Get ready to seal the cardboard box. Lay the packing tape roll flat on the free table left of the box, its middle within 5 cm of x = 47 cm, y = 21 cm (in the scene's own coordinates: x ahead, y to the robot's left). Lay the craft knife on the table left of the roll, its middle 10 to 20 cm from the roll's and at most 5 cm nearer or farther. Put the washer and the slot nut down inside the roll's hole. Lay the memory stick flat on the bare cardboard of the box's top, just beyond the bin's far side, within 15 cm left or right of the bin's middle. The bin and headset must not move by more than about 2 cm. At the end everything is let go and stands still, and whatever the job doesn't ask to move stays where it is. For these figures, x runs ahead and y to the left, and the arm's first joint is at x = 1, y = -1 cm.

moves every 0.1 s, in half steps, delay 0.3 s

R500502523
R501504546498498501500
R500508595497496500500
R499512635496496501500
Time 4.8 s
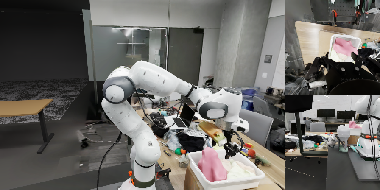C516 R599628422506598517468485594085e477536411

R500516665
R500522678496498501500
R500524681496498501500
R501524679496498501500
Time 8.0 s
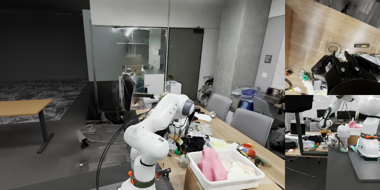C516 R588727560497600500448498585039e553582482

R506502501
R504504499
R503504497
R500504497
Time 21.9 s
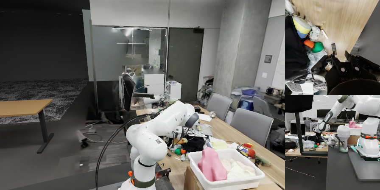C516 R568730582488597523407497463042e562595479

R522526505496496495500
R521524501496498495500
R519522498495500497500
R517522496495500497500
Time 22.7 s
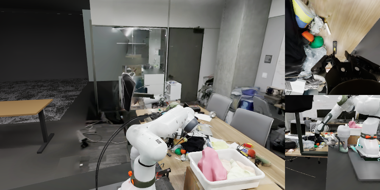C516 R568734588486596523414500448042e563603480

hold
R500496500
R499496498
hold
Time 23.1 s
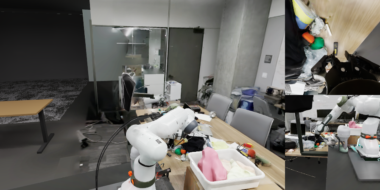C516 R569736588487597522414500448042e563605481

R499498496
R499498496
R499498496
R499498496
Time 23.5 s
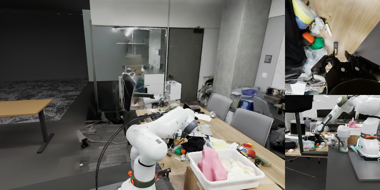C516 R569736588487597522414500449042e563606481

R499498496
R501526507
R501554520
R502554522
R503570526
R504572527
R509572526
R510564525
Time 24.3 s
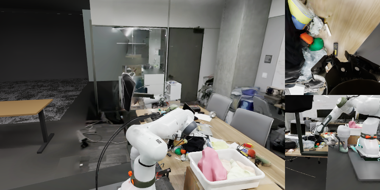C516 R569740589486597521414499449042e562609482

R509556521
R510548518
R509542514
R507538512
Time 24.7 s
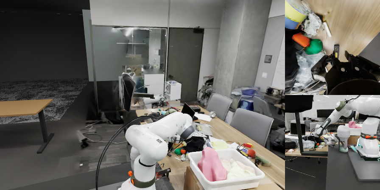C516 R568748590487597521413499450042e560617484

R508530509
R505530509
R506530508e476526515
R503530507e474526516
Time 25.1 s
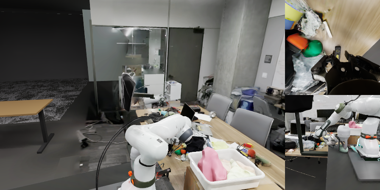C516 R569752591487597521413499450042e558622485

R503524510
R502518512
R503516510
R503514507
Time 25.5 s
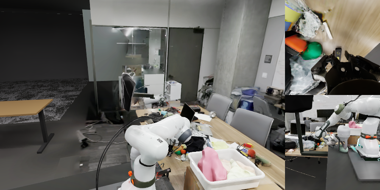C516 R569755591487597521413499450042e557624485

R505514506503498500460
R503514507503498500460
R502514506503498500460
R499510506503498500470
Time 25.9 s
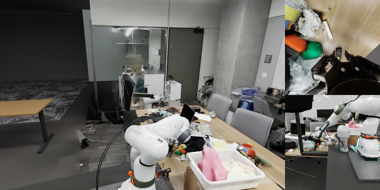C516 R569755591487597521414499450041e556624486

R498508504503498500475e489504509
R498508501502500499475e491502508
R499508498502500499475
R499508496
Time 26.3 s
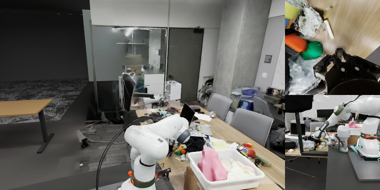C516 R569756592487597521414499449025e555625487

R498508491
R498508491
R498508491
R498508491
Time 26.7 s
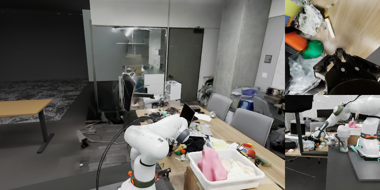C516 R570756593487597522414500449025e554625487

R498508491
R498508491
R498508491
R498508491
R498508491
R482492478
R467476462500502500490
R475468435498514501490
R488460406495524504490
R501454391494530502490
R517448381493534503490
R524444377494536505490
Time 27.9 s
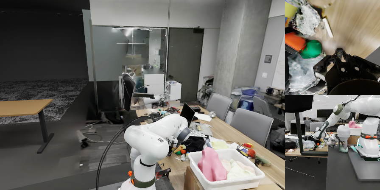C516 R568756592489596525413502451025e555622487

R522440381495536507490
R521438383497538505490
R518440385497540505490
R511442390497538505490
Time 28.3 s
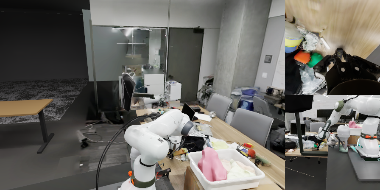C516 R573755579493596525406503465025e558613485

R510444392498538507490
R510446392498538507490
R510450394498538507490
R501470409498532507490
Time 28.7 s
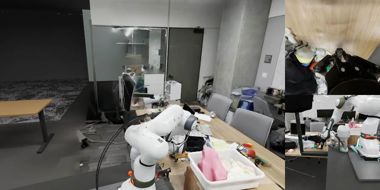C516 R580752566498596526402503483025e560603483

R492486427498526507490
R486498445499520508490
R481498461501514507490
R478502476501510507490
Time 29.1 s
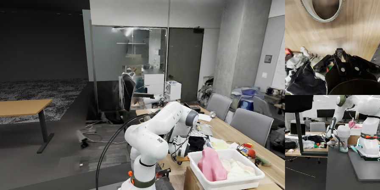C516 R586750553503597526400503499025e561598481

R476504486502508506490
R475508492502506506490
R477508493502506506490
R479504496501504504490
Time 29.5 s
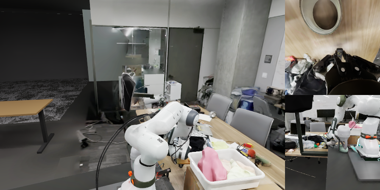C516 R587752547503597525400502504025e562598481

R482504500501504504490
R484506503501504504490
R485506504501504504490
R485504507503504503490
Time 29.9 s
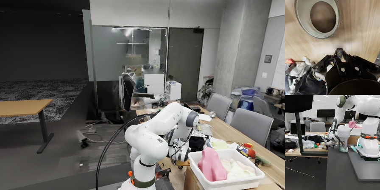C516 R586755546503597525400502505025e562600481

R485500507503504503490
R484498505
R483498504
R483498504501504504517
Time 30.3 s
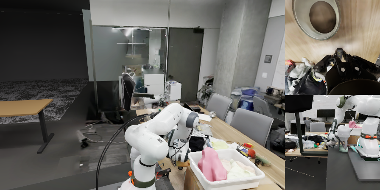C516 R586756546503597525400502505025e562601481

R483498504501504504517
R484498503501502504517
R487496503500500503512
R493496501
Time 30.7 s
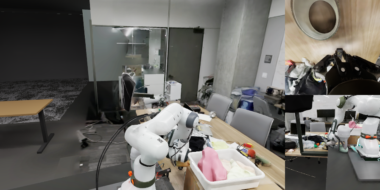C516 R586756546503597525400502506027e562601481

R497494497
R499494496
R501494494
R501494494
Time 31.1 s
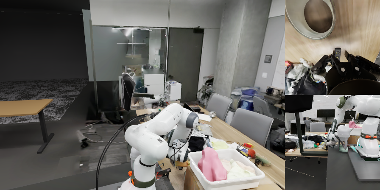C516 R584757547502597525400500507042e562601481

R501494494
R501496494
R501496494
R501496494
R501496494
R500496497
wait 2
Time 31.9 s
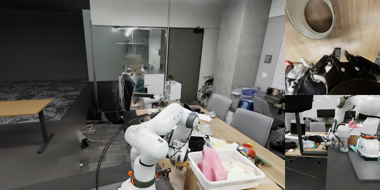C516 R584756547502597525400500506042e562601481

hold
hold
hold
R500472500
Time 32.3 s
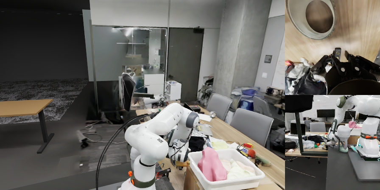C516 R585756546502597525400500506042e562600481

R498442501
R493402495495504504500
R486370486489508506500
R464352465471522516500
R443344449455532521500
R424344435443542528494
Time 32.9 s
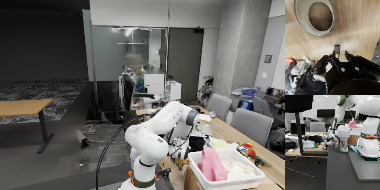C516 R584749547501597525400500507042e561594479

R413348434437548530494
R407356434437550530495
R407364439437552530500
R400374440437552530500
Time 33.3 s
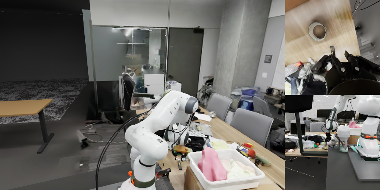C516 R578728540492600501403492524039e555573475

R396380445440552531500
R388398444446548529500
R380412441452546526500
R372440434464538522500
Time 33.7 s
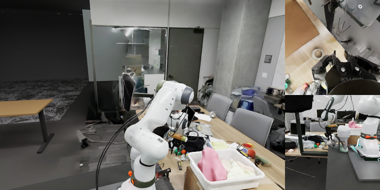C516 R564706525473591469414492551036e546559470

R364462425473530517500
R374484427486520511491
R383496432495514507491
R411502454503510503493
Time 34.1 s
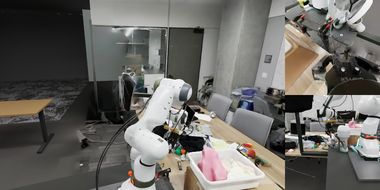C516 R547693512455576453428499569036e543554468

R432508473509508498500
R459508500510506497500
R477506519513506497500
R488506533513506497500
